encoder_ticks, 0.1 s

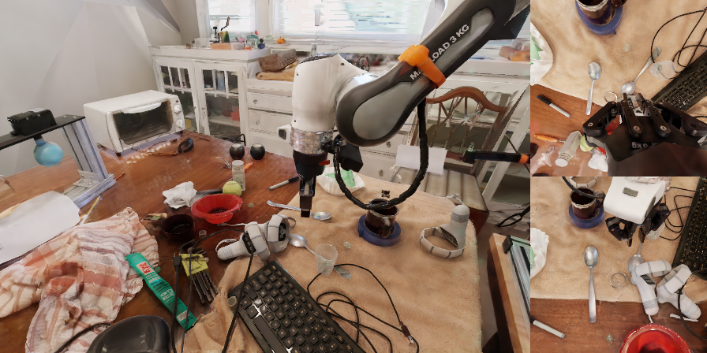R joints -31 21 37 -123 -21 138 0, 559 58 114, -1 0 -100, -33 94 1, 24. Camera 381 537 512, 45 -73 -52, -85 -52 -1
1693,2290,2472,644,1813,3622,2052,24

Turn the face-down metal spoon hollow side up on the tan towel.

1730,2284,2441,605,1813,3671,2228,24
